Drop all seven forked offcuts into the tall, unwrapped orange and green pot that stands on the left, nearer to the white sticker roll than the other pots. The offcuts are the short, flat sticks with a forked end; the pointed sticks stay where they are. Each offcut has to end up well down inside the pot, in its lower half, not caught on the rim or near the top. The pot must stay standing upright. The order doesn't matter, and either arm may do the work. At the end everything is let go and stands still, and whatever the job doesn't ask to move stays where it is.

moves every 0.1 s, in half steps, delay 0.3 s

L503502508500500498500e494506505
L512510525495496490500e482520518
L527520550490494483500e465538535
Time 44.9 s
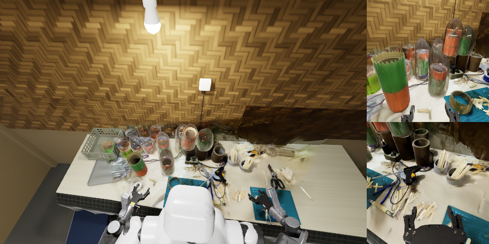C550 R615768324471559575594503533070e581741215 L435766334534529590594497465071e417704207

L546530568484496479500e449552557
L563540575478500480500e437558578
L577552569470504485500e431554599
L579562557463510493500e428544613
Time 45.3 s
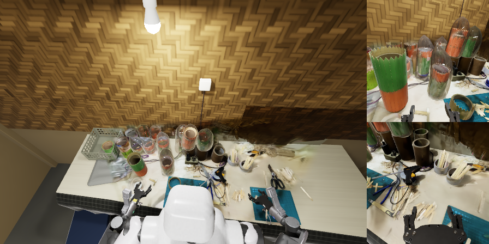C550 R615768324471559575594503533070e581741215 L439770342533532589594485471071e410710215

L572568538460516506500e431528623
L550568518460518520500e437508624
L520566498459518532500e445490620
L487556487461518540500e453474607
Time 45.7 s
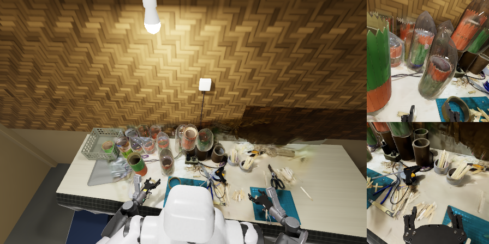C550 R615768324471559575594503533070e581741215 L453784353538553576592472473071e397717234

L458544482468516543500e462464590
L442528485476514540500e472460571
L445516487483510532500e480464550
L461506495492506521500e489476529
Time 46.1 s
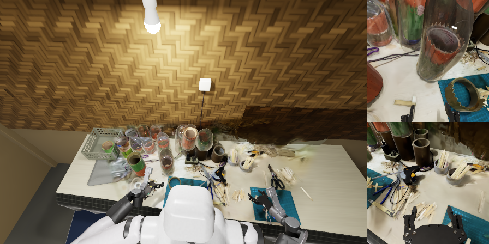C550 R615768324471559575594503533070e581741215 L451797350527581552594488469071e388715255

L484504497497502508500e495490512
L496502498
hold
hold
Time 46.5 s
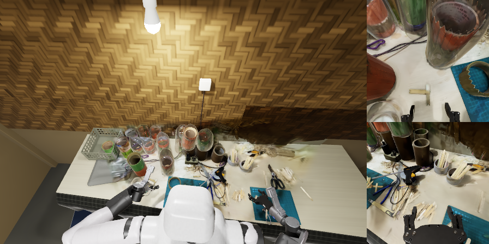C550 R615768324471559575594503533070e581741215 L444799348517588545594500465071e385710263

hold
L500506500500500500490
L500512502500500500490
L502514504500500500481
L502516504498500500486
L502516504498500500479
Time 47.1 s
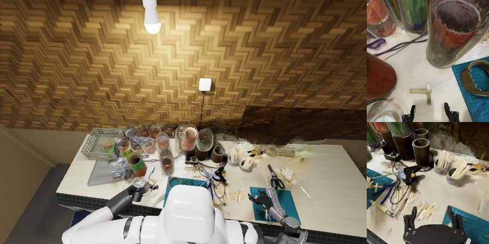C550 R615768324471559575594503533070e581741215 L443801348516588545594500465062e385711263

L502516504500500500486
L504516504500500500479
L504516504500500498486
L507522509500502498491
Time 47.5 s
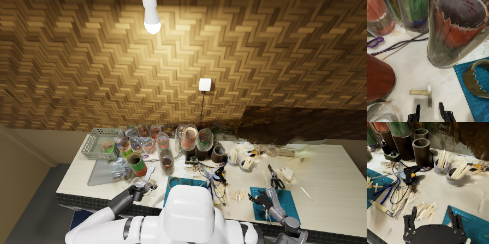C550 R615768324471559575594503533070e581741215 L443803349516588544594500466041e386714263

L505528514
L507522509
L505514506
L502510502
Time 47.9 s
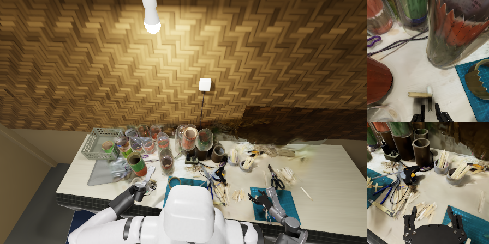C550 R615768324471559575594503533070e581741215 L444808351516588544594500465023e388718263

L500510498
L499512494498500500493
L499512494498500500493
L497512494498498502489
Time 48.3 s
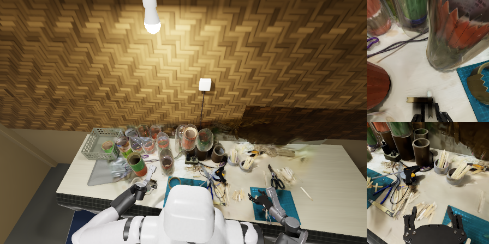C550 R615768324471559575594503533070e581741215 L445809353517588545594500465023e389721263

L495512494496498502492
L495512492496500502488
L495510492498500502492
L495510492498500502494
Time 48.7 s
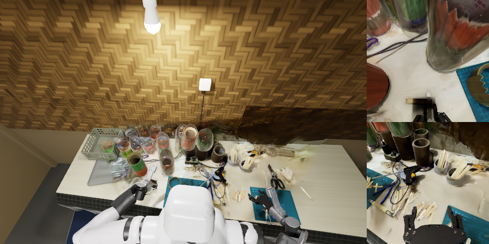C550 R615768324471559575594503533070e581741215 L445809353517588545594500465009e390721263

L495510492496500500494
L495510492496500500494
L495490492
L495470490
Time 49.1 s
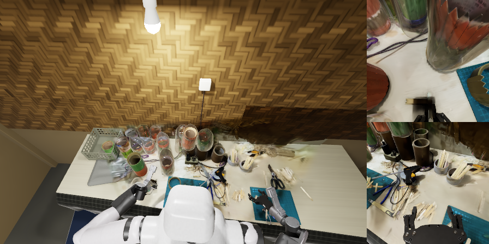C550 R615768324471559575594503533070e581741215 L445809353517587545594500465008e389721263

L495464492
L495470492
L497486494
L500494498
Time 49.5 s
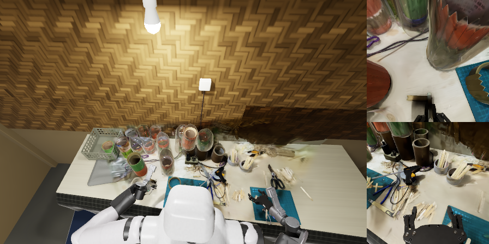C550 R615768324471559575594503533070e581741215 L445806352517588544594499466008e388719263

hold
hold
hold
hold
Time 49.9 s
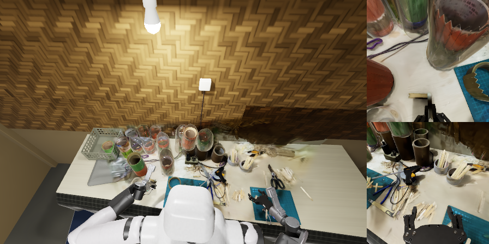C550 R615768324471559575594503533070e581741215 L444804351516588544594500465008e387715263

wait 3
L505476508501504494494
L509450513503508486494
L508422517504514480494
L507412515504518476494
L501402512506518479494
L502404500507518483494e515548402
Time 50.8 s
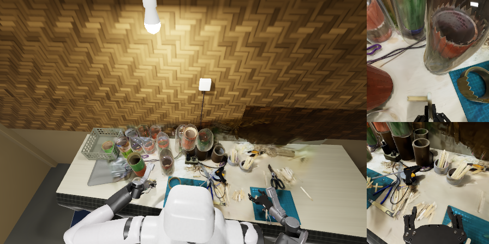C550 R615768324471559575594503533070e581741215 L447794353529585544591489461008e385709263

L492392501508502473494e522554392
L488390505512508479494
L492392503514508481494
L491390507517506484494
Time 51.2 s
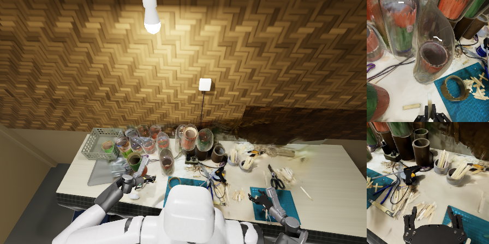C550 R615768324471559575594503533070e581741215 L448773355547577543583478449008e384703256

L483394514521504486494
L474396520523502488494
L453412534525498490494
L436424548527494491494
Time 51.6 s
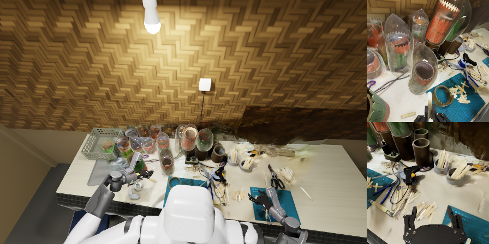C550 R615768324471559575594503533070e581741215 L448751356559565548576474441008e387707246

L430454549522492494494
L434474546516492499494
L440486542512492499494
L445496537512494499494
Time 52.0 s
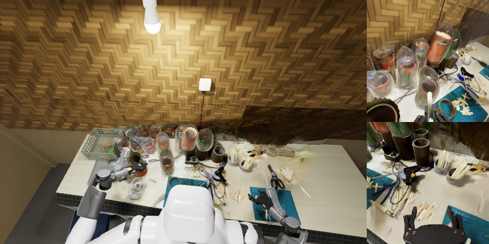C550 R615768324471559575594503533070e581741215 L439737362562553558576479438008e388709243

L449508531510494499494
L458512524506494499494
L465510517504494500494
L475506512
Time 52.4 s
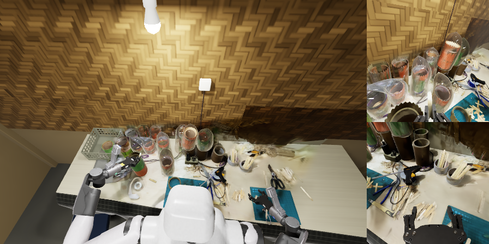C550 R615768324471559575594503533070e581741215 L426734371559545567579485440008e388709245

L479506510502498500494
L483506510
L485508507502498500494
L489506507
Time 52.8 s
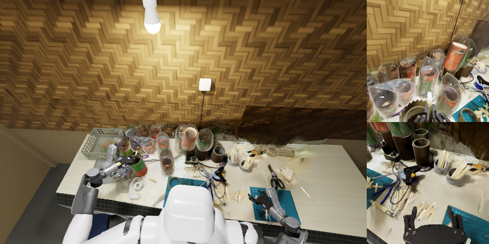C550 R615768324471559575594503533070e581741215 L420735374557543570581487442008e387709246

L489506507
L487506507502498500494
L488506505
L492506503
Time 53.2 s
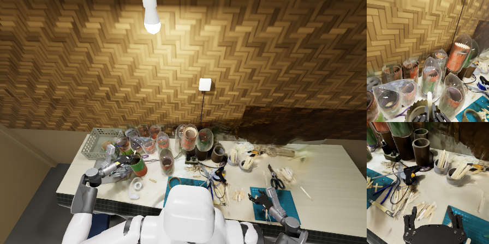C550 R615768324471559575594503533070e581741215 L418736376556543571581487443008e387708247

L496502500
hold
hold
hold
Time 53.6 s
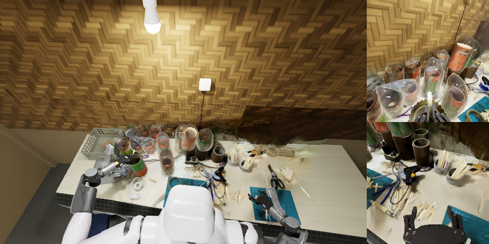C550 R615768324471559575594503533070e581741215 L416737377556542572582488444008e387708248

L500502500500500500520
L500502500500500500520
L500502500500500500515
hold
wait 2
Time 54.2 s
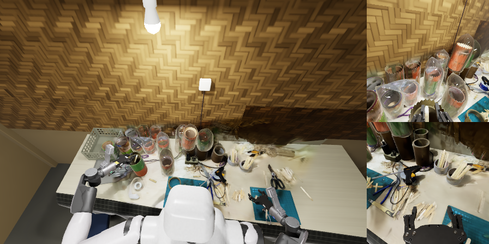C550 R615768324471559575594503533070e581741215 L416737377556542572582488443026e387708248

hold
hold
hold
hold
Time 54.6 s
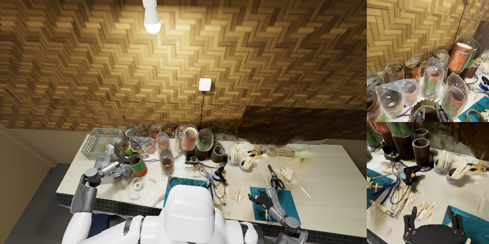C550 R615768324471559575594503533070e581741215 L416737377556542572582488443026e387708248

hold
L522488494501510510500
L543478490502518518500
L555472489502526522500
L551478487500528524500
L549488486500528526500
L553494483500528526500
